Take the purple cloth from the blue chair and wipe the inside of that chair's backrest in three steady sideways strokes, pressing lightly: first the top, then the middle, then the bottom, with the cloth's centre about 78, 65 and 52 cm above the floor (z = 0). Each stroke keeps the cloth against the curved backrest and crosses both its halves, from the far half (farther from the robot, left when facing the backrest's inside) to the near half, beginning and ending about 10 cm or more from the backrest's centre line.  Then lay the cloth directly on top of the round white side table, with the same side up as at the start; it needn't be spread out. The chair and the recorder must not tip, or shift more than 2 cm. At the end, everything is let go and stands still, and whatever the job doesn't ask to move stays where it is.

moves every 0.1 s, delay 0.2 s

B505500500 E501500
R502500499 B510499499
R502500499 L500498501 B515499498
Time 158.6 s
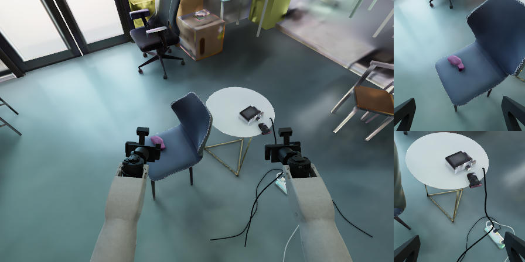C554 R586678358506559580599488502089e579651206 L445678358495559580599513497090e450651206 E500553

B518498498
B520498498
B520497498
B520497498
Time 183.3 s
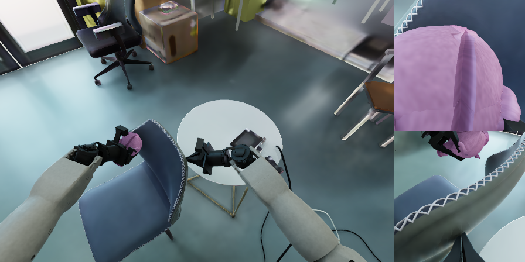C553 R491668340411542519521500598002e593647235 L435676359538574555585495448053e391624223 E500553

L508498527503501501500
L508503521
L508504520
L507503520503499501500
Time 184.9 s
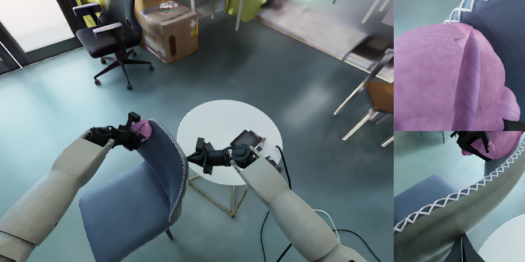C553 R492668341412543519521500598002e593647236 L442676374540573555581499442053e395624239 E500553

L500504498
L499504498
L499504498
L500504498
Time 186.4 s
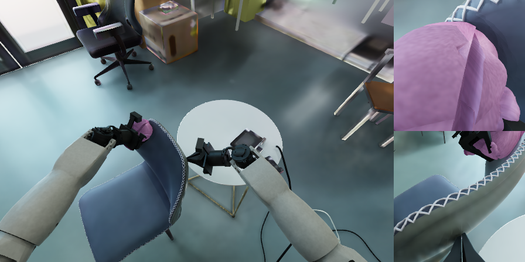C553 R492668341412543519521500598002e593647236 L444675374540573555580502440052e395624239 E500553

R498500498 L538502469500513499500
R498500498 L535503468499513499500
R498500498 L533503467499514499500
R498501498 L531502467500514499500
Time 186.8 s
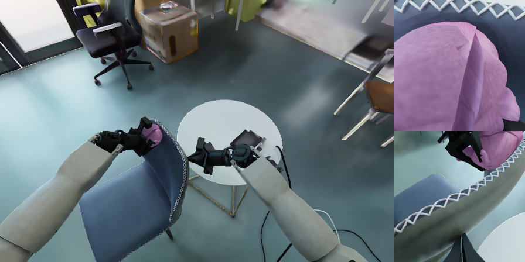C553 R492668341412543519521500598002e593646236 L457674365548573549571502429052e393623236 E500553

R498501498 L530502464499514499500
R498500498 L529503463499514499500
R498500499 L526503462499514499500
R498500499 L525503460499514498500
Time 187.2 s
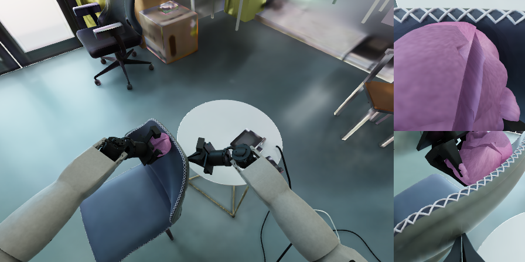C553 R492668341412543519521500598002e593646236 L466674354555573541558502419052e390621234 E500553

R498500499 L521504460499513499500
L520505459499513499500
L517504461499512500500
L514504465499510500500
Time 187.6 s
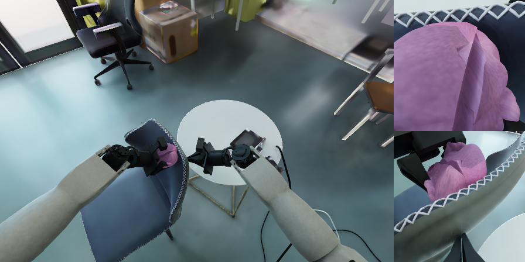C553 R492668341412543519521500598002e593646236 L473674341562572531544502410052e386618231 E500553

L512504470499509499500
L509504480498506499500
L507504483499504500500
L506503484499504500500
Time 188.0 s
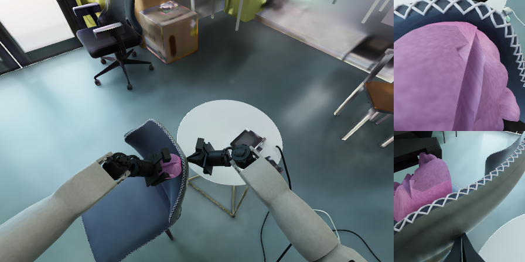C553 R492668341412543519521500598002e593647236 L477674330565572524533502406052e383616228 E500553

L507503482499504499500
L505504485499503500500
L504504488500503500500
L504504488500503500500
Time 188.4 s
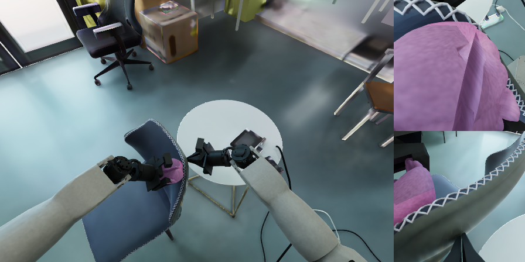C553 R492668341412543519521500598002e593647236 L479674326566572521530501404052e382615227 E500553

L504504488499503500500
L505504488499503500500
L504504491
L503503493
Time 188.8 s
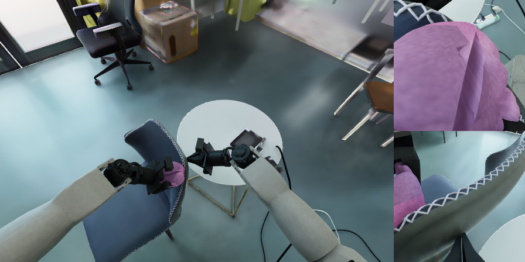C553 R492668341412543519521500598002e593647236 L480675323567572519527500404052e381614226 E500553

L502503494
L502504495
L503504496
L500500500500500500500
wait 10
L485501497500501500500
L470500495
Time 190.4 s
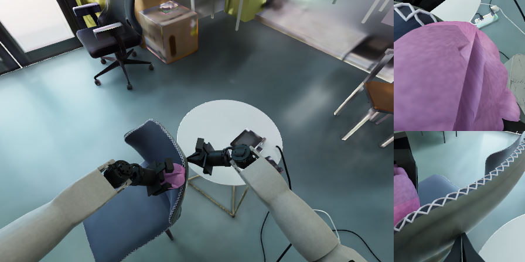C553 R492668341412543519521500598002e593647236 L481675322567572519527500404052e381613225 E500553

L447506500500498501500
L432512507500494502500
L434523519500486502500
L443530528500479501500
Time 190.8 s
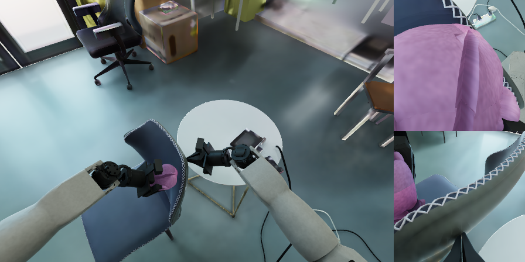C553 R492668341412543519521500598002e593647236 L470674321568571519526501403052e376609222 E500553

L455534533500476499500
L463534532500476498500
L464534534500476498500
L463533536500476498500e525533497
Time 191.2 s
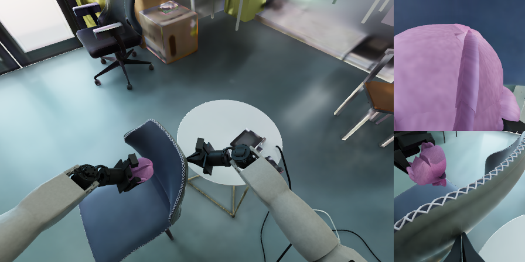C553 R492668341412543519521500598002e593647236 L447684333559571538552502414052e375607218 E500553

L462534537500475498500e529535501
L464534538501474498500
L475533535500479498500
L482527538500483498500
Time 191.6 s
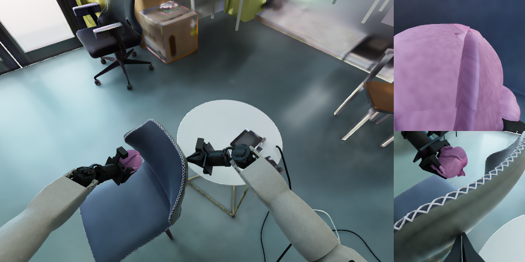C553 R492668341412543519521500598002e593647236 L431695348545569557577503437052e384618218 E500553

L493515538500489498500
L500506536501494499500
L505503528
L504505523
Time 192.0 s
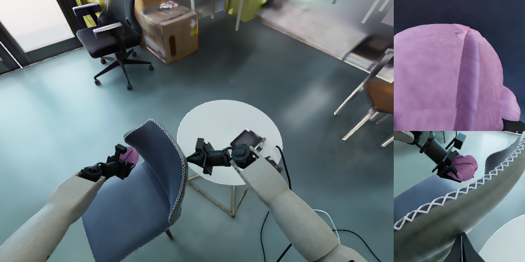C553 R492668341412543519521500598002e593647236 L425706360534569564588500453052e395627224 E500553

L505505520
L506506519
L504503513
L502500508
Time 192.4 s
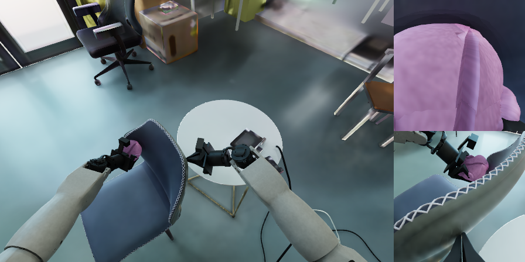C553 R492668341412543519521500598002e593647236 L426707368533569564589500455052e399629232 E500553

L502498505
L502498504
L501498504
L501499503
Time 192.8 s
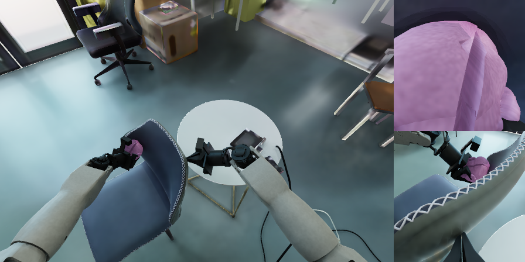C553 R492668341412543519521500598002e593647236 L427708370533570564589500455052e401630234 E500553

L501499502
hold
hold
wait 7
L506502497500501500500
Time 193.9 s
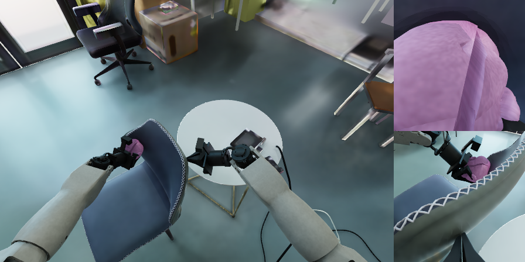C553 R492668341412543519521500598002e593647236 L428708370533569564589500455052e401630234 E500553

L513502495500503500500
L525503489500506500500
L535504483500509499500
L528506484499508499500
L527509480498510499500
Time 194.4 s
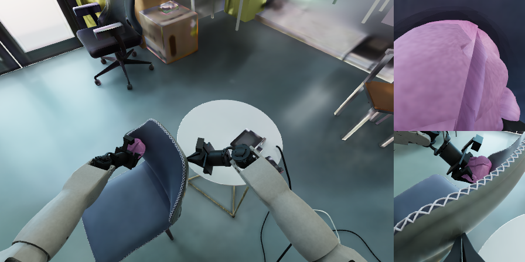C553 R492668341412543519521500598002e593647236 L432706370534568565588502452052e401630234 E500553

R498501499 L530509476498512500500
R499501499 L530508476497511500500
R499501499 L531508475497512500500
R499501499 L532508471498515500500
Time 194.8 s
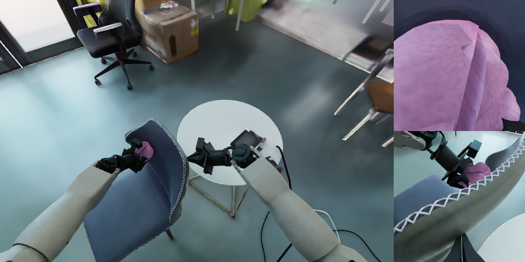C553 R492668341412543519521500598002e593647236 L442706365542568560581502441052e400630232 E500553

R499501499 L524507475498512500500
R499502499 L522506473498513500500
L526507467498516500500
L522508470498514500500
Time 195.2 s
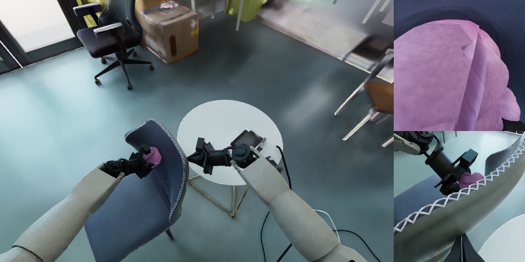C553 R492668341412543519521500598002e593647236 L451706358551568553571501429052e398629231 E500553

L519508469498514500500
L520507465498516500500
L516507469498513500500e496499494
L513507467498513500504e495499493
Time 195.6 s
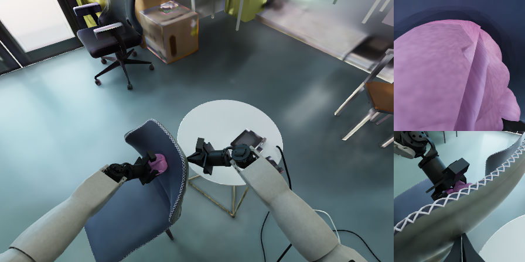C553 R492668341412543518521500598002e593647236 L460706348561568542555502417052e395627230 E500553

L515507461498516500500
L514508464497513500500
L511510462497512501500
L510509458497513501500
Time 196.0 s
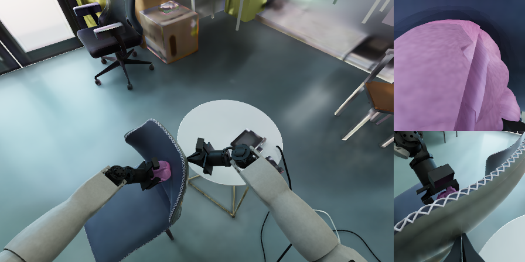C553 R492668341412543518521500598002e593647236 L465705339567568530539503408051e392625229 E500553

L509509460497512500500
L507510458496511500500
L507511456497511500500
L506510455496511501500
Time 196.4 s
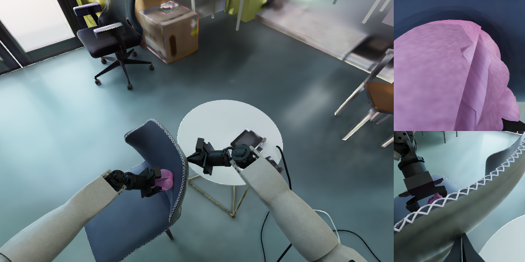C553 R492668341412543518521500598002e593647236 L468704330571568521525503403051e389622228 E500553

L503511467496506501500
L501510473497504501500
L500510473497505501500
L501510471497505501500
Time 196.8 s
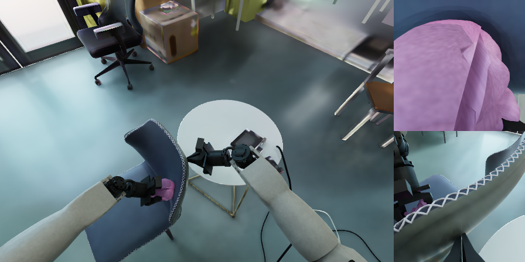C553 R492668341412543518521500598002e593647236 L470705320572568513516503401051e387620225 E500553

L501510472496504501500
L501510474496504500500
L501511476496504500500
L500511477497503501500
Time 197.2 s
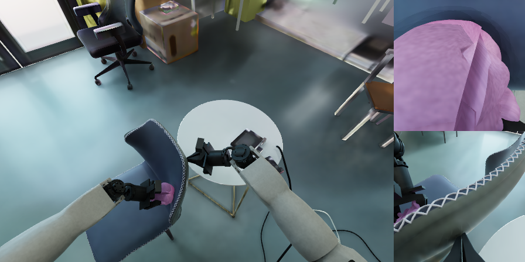C553 R492668341412543518521500598002e593647236 L470704316573568511511503401051e385619224 E500553

L500510477497503501500
L500510476497503501500
L500511479496503501500
L500510483496502501500
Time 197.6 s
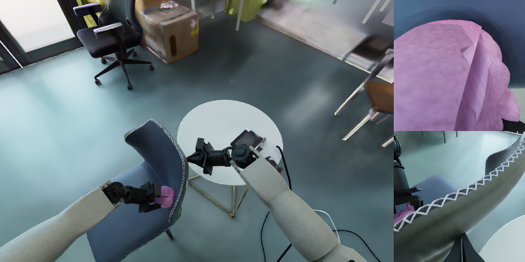C553 R492668341412543518521500598002e593647236 L470704313573567509509504400051e384618223 E500553

L500510485497502501500
L500510486497501501500
L500510487497501501500
L500500500500500500500
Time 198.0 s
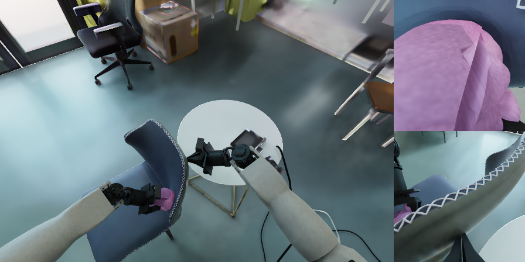C553 R492668341412543518521500598002e593647236 L470705311573568507507503400051e384618222 E500553

L500500500
hold
hold
hold
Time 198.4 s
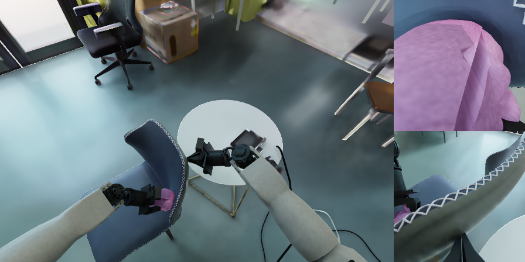C553 R492668341412543519521500598002e593647236 L470705311573568507507503400051e384617222 E500553

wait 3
L485505500499499500500
L470508500498498501500
L451516505498494501500
L435523513498491502500
L436527529499485502500
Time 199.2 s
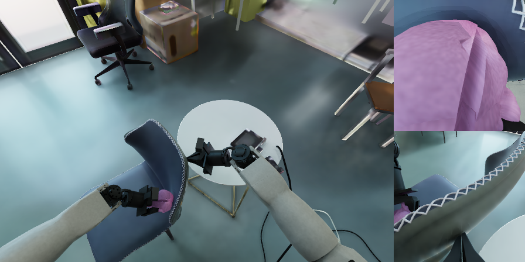C553 R492668341412543519521500598002e593647236 L466706309574566506507502400051e383617222 E500553

L445530539499480502500
L457531547500477500500
L467531549501477499500
L469531552501477499500
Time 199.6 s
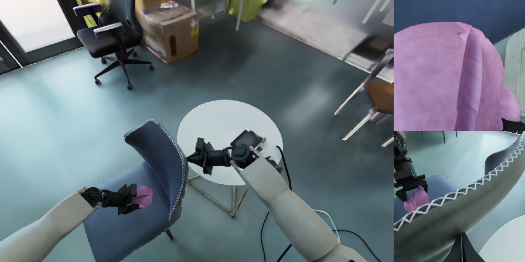C553 R492668341412543519521500598002e593647236 L442718318570569519527499404051e384618222 E500553

L468530552501477499500
L466529554501476499500
L467528554501476499500
L478524552501480499500e543521537
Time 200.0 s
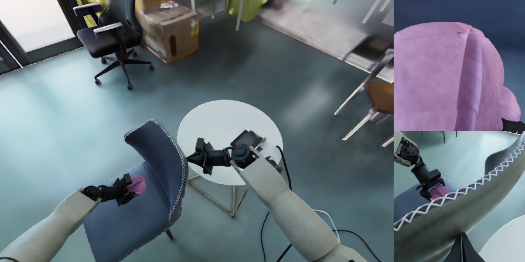C553 R492668341412543519521500598002e593647236 L430730336562568540555499417051e395627228 E500553

L488518550501484499500e543516541
L502510542501490499500
L509504535501495500500
L509500528
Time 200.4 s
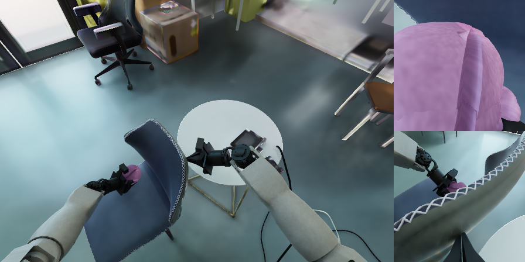C553 R492668341412543519521500598002e593647236 L421739354550567555574499433051e410634241 E500553

L506500523
L506500520
L506500519
L505499514
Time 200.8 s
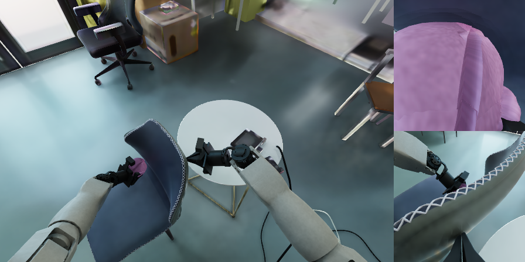C553 R492668341412543519521500598002e593647236 L426740363549566557576499435051e418634250 E500553

L503499508
L500498505
L500498505
L500498505
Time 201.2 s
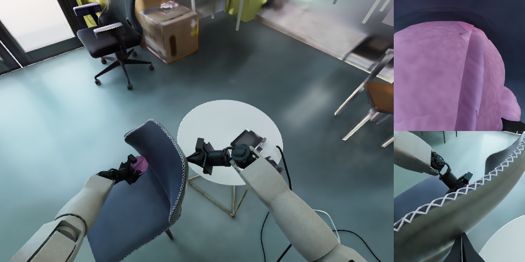C553 R492668341412543519521500598002e593647236 L427741365548567556576500435051e420634254 E500553

L501499504
L501499503
L501499503
L501499502
L501499502
hold
L506500498
